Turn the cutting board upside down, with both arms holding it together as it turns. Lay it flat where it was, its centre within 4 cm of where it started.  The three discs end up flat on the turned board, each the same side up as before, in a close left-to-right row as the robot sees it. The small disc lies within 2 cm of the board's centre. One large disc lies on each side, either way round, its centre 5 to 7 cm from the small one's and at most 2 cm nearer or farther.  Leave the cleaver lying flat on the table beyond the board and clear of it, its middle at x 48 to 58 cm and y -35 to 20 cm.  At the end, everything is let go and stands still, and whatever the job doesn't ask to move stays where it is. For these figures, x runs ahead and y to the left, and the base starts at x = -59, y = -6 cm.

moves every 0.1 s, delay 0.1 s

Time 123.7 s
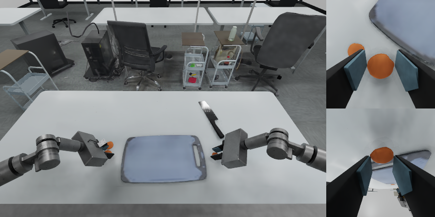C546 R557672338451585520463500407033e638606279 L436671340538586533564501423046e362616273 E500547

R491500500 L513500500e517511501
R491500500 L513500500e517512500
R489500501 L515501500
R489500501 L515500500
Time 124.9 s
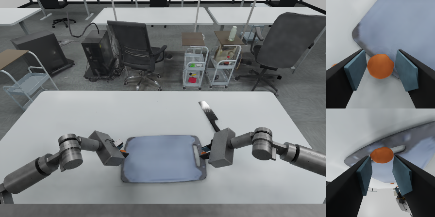C546 R544671338451585520463500407033e629609284 L453670340538586533564501423046e380624276 E500547

R489501500 L515500500e521508499
R489500501 L515500501e523509498
R490500501 L514500501
R490500500 L514500500
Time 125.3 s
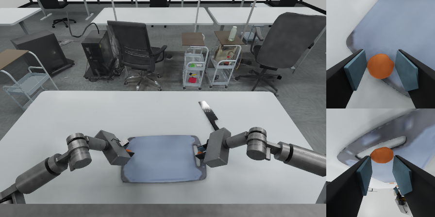C546 R540671338451585520463500407033e626609286 L458670341538586533564501423046e386626276 E500547

R490500500e490506500 L513500500
R490500500e490506500 L513500500e519505499
R489500500 L514500500e521505498
R489500500 L515500499
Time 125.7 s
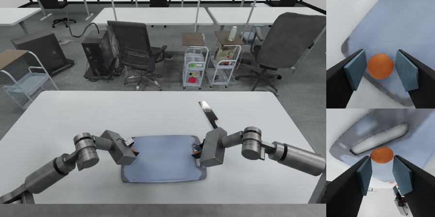C546 R535671339451585520463500407033e622611287 L465670341538586533564501423046e393628276 E500547

R489500500 L514500500
R489500501 L514500500
R490500501 L514500500e520503498
R489500500 L515500500e522503497
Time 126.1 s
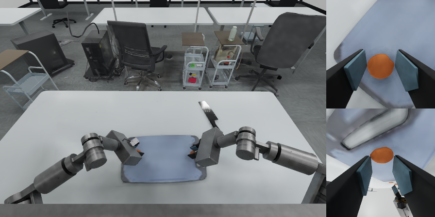C546 R531671339451585520463500407033e619611288 L470670341538586533564501423046e398628276 E500547

R490500500 L514500499
R490501500 L513500500
R489500500 L514501500
R489500500 L514501500
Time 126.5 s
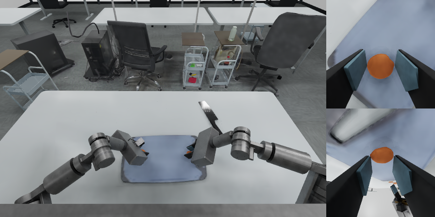C546 R526671339451585520463500407033e615612289 L476670340538587533564501423046e405629276 E500547

R490500501 L514501500
R490500501 L514501500
R489500500 L513501500
R490500500 L511503501
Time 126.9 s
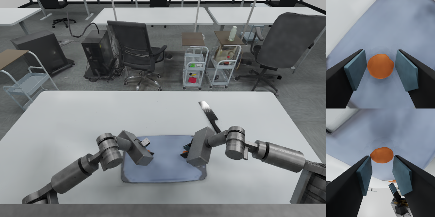C546 R522670339451585520463500407033e611612290 L482670341538587533564501423046e410628277 E500547

R490500500 L510506500
R490500501 L506510500
R489500501 L503513500
R488500500 L502515500
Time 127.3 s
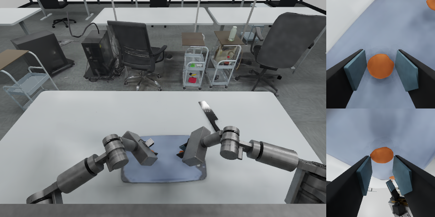C546 R518670339451585520463500407033e608612291 L485673341538586533564501423046e412628277 E500547

R491500500 L501512499
R494500500 L500508499
R493500500 L500507500
R492500500 L500504500499500501516
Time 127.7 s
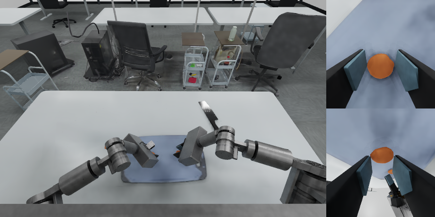C546 R514670339451585520463500407033e604612292 L486677341538586533564501423046e412628276 E500547

R490500501 L500502500499500501516
R490500501 L500501500500500500506
R490500500
R490500500 L500495500
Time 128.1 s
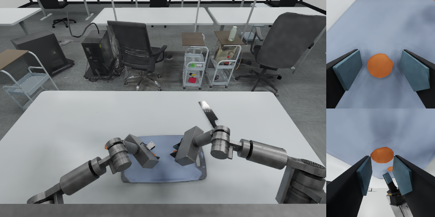C546 R510670339451585520463500407033e600611293 L486678341538587532564501423061e413628276 E500547

R489500500 L499488500
R489500500e488503499 L499487500
R491500500 L499489501
R490500500 L494492502
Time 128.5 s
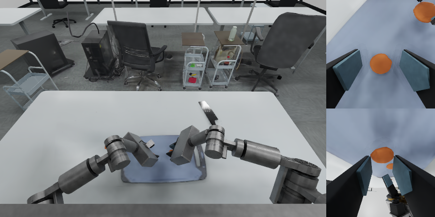C546 R506670340451585520463500407033e596611294 L485673341537587532564501423061e412628277 E500547

R490500501 L490494503501500499500
R491500500 L490496502
R490501500 L488498502
R489502500 L487499503501500499500
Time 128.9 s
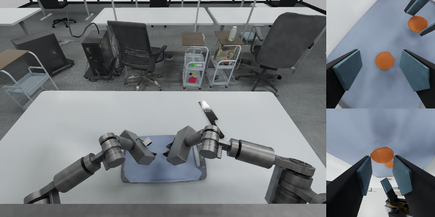C546 R502670340451585520463500407033e593611294 L482671342538586533564501423061e410628277 E500547

R491501500 L488499503
R492502500 L488499503
R491504500 L487500503
R492507500 L487500503501500499500
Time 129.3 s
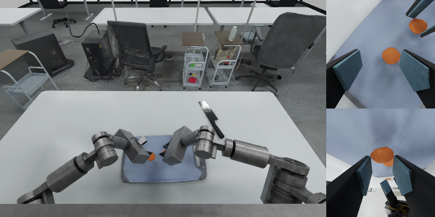C546 R498671340451585520463500407033e589611294 L476670343539586533564500423061e405628276 E500547

R495508500 L487500503e493504494
R498509500 L487500503e493503495
R499511500 L487500503
R500511499 L486499503501500499500
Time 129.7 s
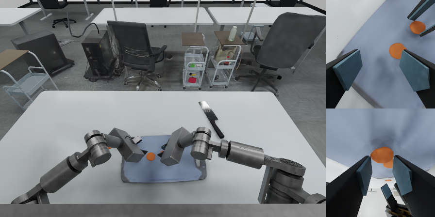C546 R497674341451585520463500407033e587611293 L471670344540585534564501423061e402629276 E500547

R500509499 L488499503
R500508500 L488500502
R500507500 L488500502
R500504500500500500516 L487500503501500499500
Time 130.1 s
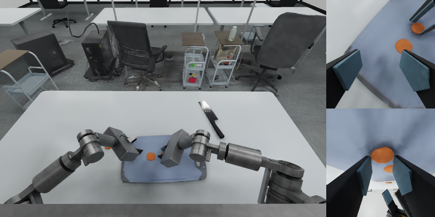C546 R497678341451585520463500407033e586612292 L465669345541585535564501423061e396629275 E500547

R500502500500500500516 L487500503
R500501500500500500507 L486500503
Re502496505 L487499503
R501495499e504495506 L487499503501500499500
